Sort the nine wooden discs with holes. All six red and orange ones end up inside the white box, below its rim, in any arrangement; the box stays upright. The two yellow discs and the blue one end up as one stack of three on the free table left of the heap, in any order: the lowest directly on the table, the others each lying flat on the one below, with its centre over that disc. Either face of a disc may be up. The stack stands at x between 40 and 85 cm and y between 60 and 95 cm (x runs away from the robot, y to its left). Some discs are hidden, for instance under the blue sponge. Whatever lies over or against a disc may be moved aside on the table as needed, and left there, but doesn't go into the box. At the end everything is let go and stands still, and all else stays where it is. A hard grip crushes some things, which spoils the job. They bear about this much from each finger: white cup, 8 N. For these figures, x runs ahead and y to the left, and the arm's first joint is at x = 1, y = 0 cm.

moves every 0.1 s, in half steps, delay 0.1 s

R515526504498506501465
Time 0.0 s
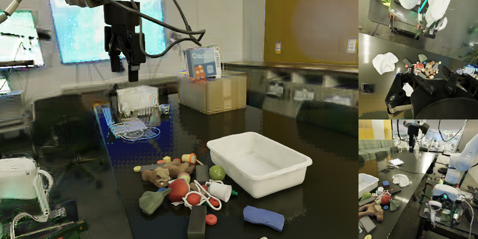C517 R464517391487598514439481577087e377438312

R529552506496514500465
R535558508496514500468
R542572508494518501479
R549578509494522501489
R555582509493524499500
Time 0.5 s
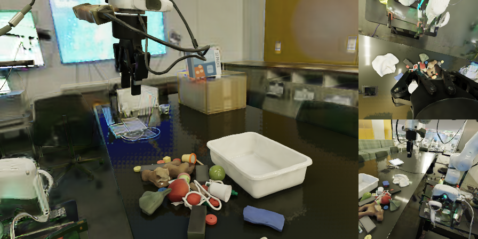C517 R468525392487598513444482581053e381437315

R558586510491526500500
R558588510491526500500
R558588510491524500500
R558588510491524500500
R560588509490524498500
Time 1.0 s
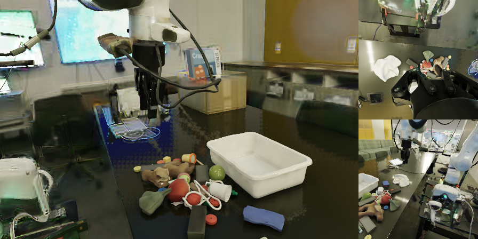C517 R477541394487599512456484588053e391436323

R560588509490526498500
R561586510490526498500
R562586512491526500500
R562584514491524500500
R565586515493524499500
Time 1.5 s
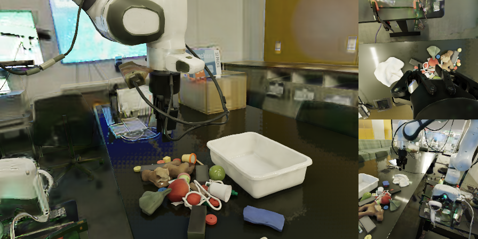C517 R485557395489599509469488594053e404437330

R566586517493524499500
R566586517493524499500
R566588517491524500500
R568588516493526499500
R568588516493526499500
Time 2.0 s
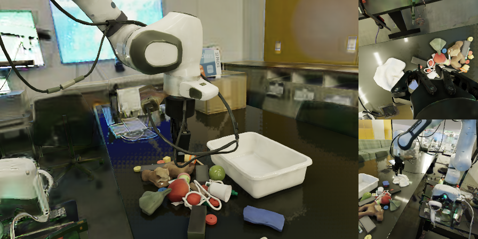C517 R494573397490599507483491598053e418441339

R570588515493526499500
R569590513492524497500
R570590515492524497500
R568590516492524497500
R566590517492524497500
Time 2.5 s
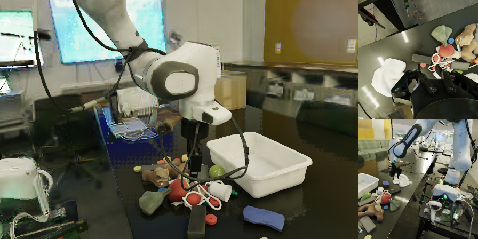C517 R503589399491599505497495600053e431449346

R564584518492522497500
R553566517495518498500
R547556515495516498500
R544544512496514497500
R538538510496512495500
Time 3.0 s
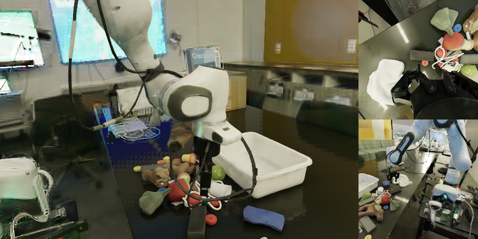C517 R510602401491600503508498600053e441458353

R536534509496510497500
R530528507496510497500
R529524508496508497500
R526522507496508497500
R523522506498508496500
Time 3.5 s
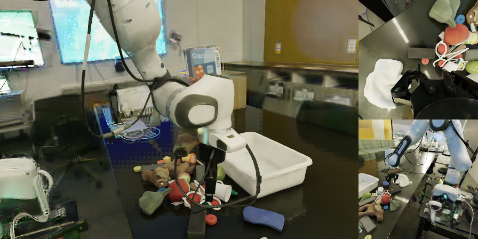C517 R514607402491600502513499599053e445462355

R523522506498508496500
R522518505498508496500
R520512504496506497500
R516508506
R513504505
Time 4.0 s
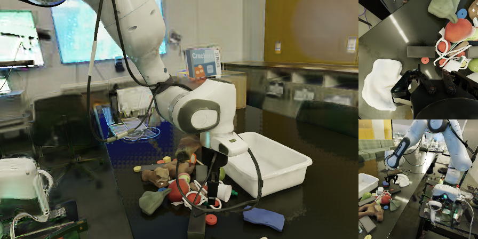C517 R515610402492600502516500599053e447465356

R511502504
R512502501
R509502500
R506502499
hold
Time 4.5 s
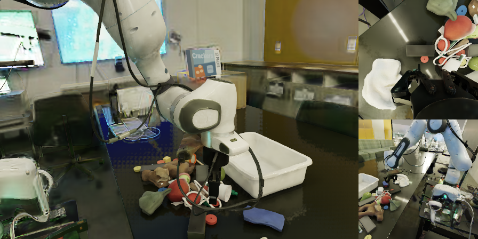C517 R517610403493600501517500599053e447466357

hold
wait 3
R501522502
R504548505
R503568505
R503574505
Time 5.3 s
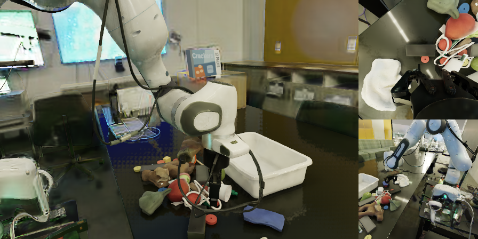C517 R517613402492600500517501599053e448467358

R504570507
R504554509
R504542509
R504532509
R504524507
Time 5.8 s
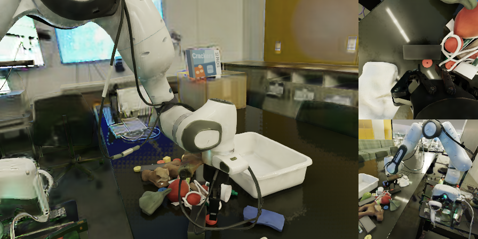C517 R516624402492600499517502599053e452474361

R504516507
R501514506
R498514505
R495516504
R493518504
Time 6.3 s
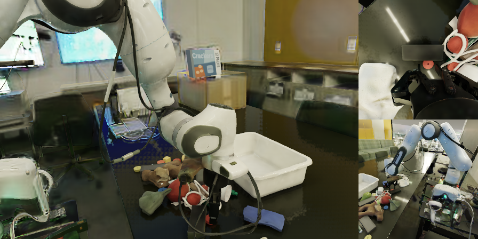C517 R516627402492600499517503599053e453477362

R493514504
R494510505
R495504504
R496502506
R496500506
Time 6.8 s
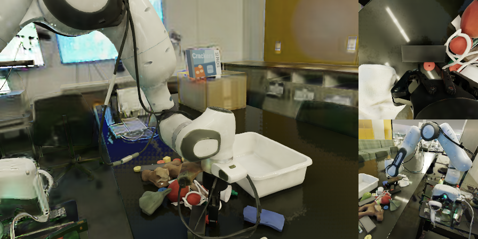C517 R516630402492600499517503599053e453478362

R496500506
R495500504
R495500503
R496500500
hold
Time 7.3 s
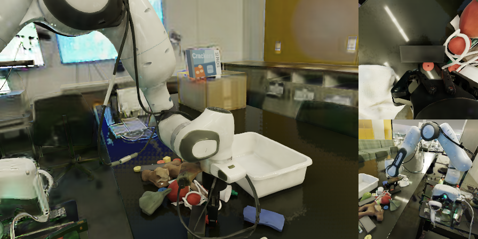C517 R516630402493600500517501599053e453478362

hold
hold
hold
hold
hold
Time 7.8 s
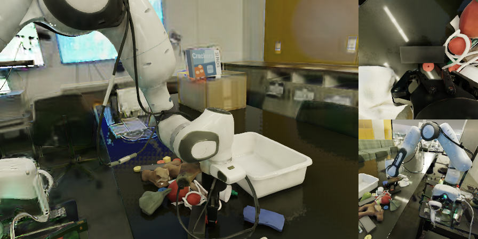C517 R515630402493600500518501598053e454478362

hold
hold
hold
hold
R498496501500500500460
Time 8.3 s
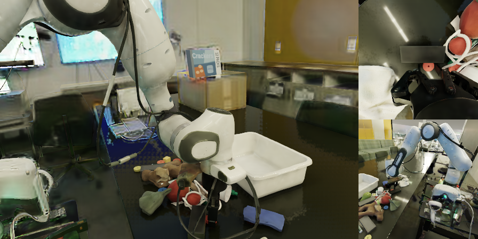C517 R515630402493600501517500599053e454478362

R498496501500500500460
R498498501500500500460
R499498498500500500461
R497500499500500500467
R496500497500500500467
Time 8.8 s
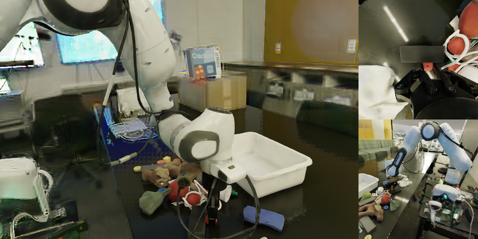C517 R515630403493600501517500599033e454477362

R499500498500500500467
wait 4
R502486499
R502472499
R504436498
R505404497
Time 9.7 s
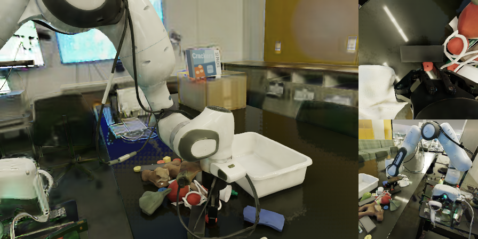C517 R516628403494600501517500599033e453476361

R504382494
R499372489
R494406487
R490446485495500504490
R489482486495500504490
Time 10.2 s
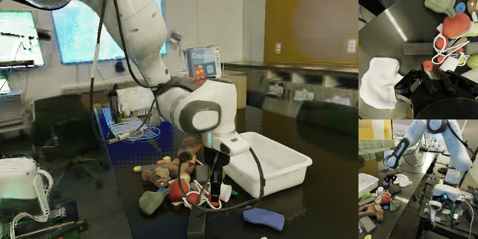C517 R518609404495600503517498598033e447466357

R489502486495500504490
R492508488495498504490
R496506491495498504490
R499502494
hold
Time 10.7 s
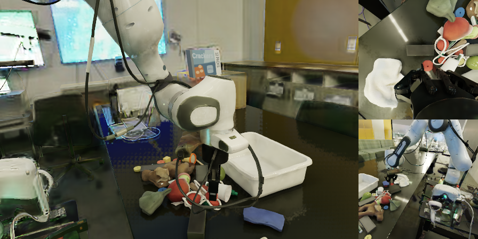C517 R516608402493600502517499599033e446464356

R505500502
R506500504
R507500505
R504502505
R504504503
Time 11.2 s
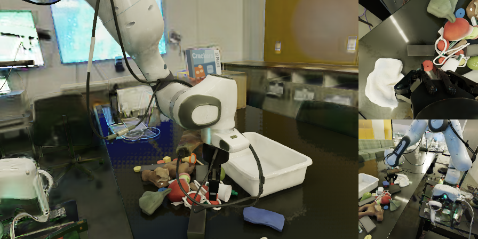C517 R516607402492600502517500599033e446464356

R503506501
R502506499
R502506499
R502504499
hold
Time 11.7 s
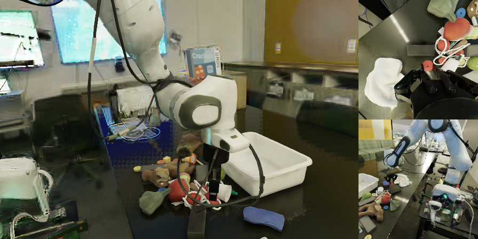C517 R517608402492600501516500599033e446464357

hold
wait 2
R513478518505498496490
R526456534510494493490
R541452558516490488490
R548454572522486485490
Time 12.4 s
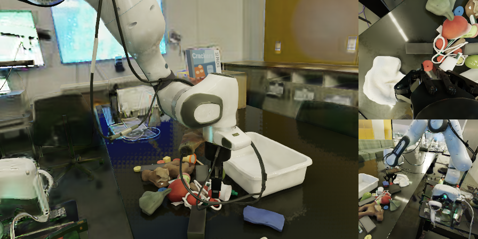C517 R519606404494600502515499599033e446464357

R550460580523484484490
R551470582525482483490
R556478584527482482490
R559486585527484482490
R562490586528484480490
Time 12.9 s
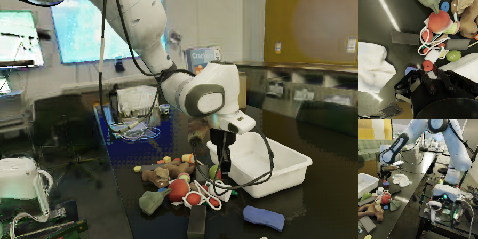C517 R528599418504599513504487599033e447465357

R563490589528484480490
R563490589528484480490
R564490591526484481490
R566492590525484479490
R568492589525484479490
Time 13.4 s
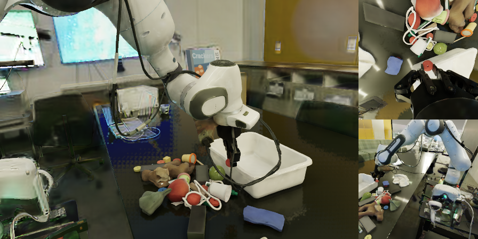C517 R538596433514595527491474596033e451471358

R566504590523486480490
R566516590522488481490
R568524589522488481490
R564540587519490484490
R563552583517492485490
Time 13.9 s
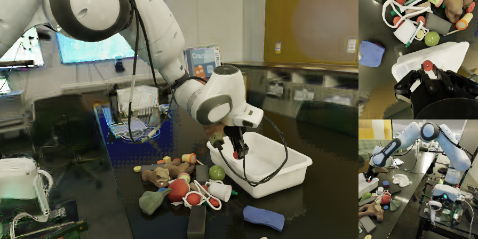C517 R547598448521590537479467592033e456482361

R563558578515494486490
R558568574512496488490
R551570569511498490490
R546566562509500491490
R542554551505500493490
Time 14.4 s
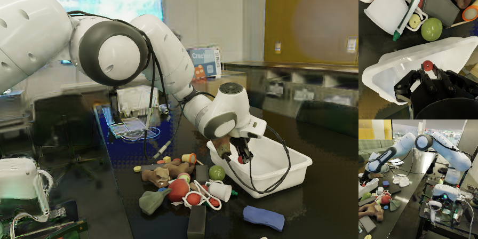C517 R554609459523587543475463589033e461499366

R538544542504500494490
R534534533
R529528528
R525522524
R523518520
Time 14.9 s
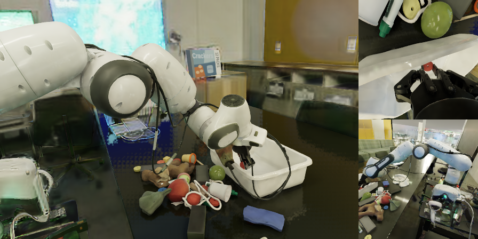C517 R558618464524586544473462589033e461514370

R520516517
R519514515
R519514515
R516514514
R514508511502502499519
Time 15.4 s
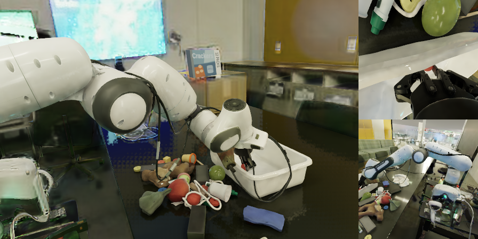C517 R559621467524586544473462588033e460521371

R512504507502504499519
R512500505502504499519
R511496504502504499512
R508496503
R507496501
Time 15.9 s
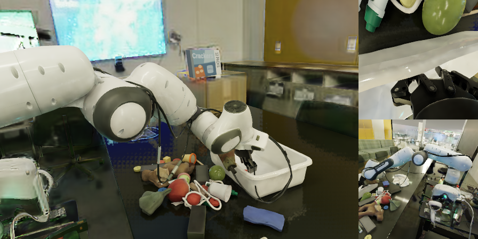C517 R560622468525586545472462588053e459525371

R505498502
hold
hold
hold
hold
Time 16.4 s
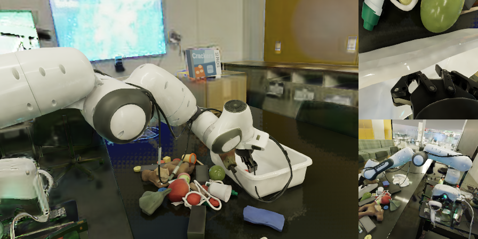C517 R561622468525586545474462589053e459525371

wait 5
R489466481
R480434463
R467394442500500500534
R452362423499498503534
R447384432500496504531
